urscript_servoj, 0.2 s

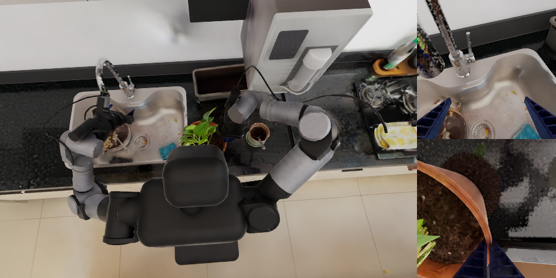R joints 47 -149 -56 -118 -131 54 -37, 286 -150 106, -8 19 -98, -11 -98 -18, 5. L joints -15 47 28 -132 59 87 83, 443 310 201, 79 -23 -56, -28 -96 -1, 103. Camera -6 -50 1058, 31 -2 -95, -7 -100 0
servoj([0.8236, -2.5921, -0.9732, -2.0523, -2.2948, 0.9392, -0.6394]) # right
rq_move(243) # right
servoj([-0.2602, 0.8284, 0.4912, -2.3050, 1.0334, 1.5106, 1.4427]) # left
rq_move(0) # left

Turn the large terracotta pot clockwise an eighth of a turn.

servoj([0.8068, -2.5666, -0.9535, -2.0830, -2.2821, 0.9222, -0.5814]) # right
rq_move(255) # right
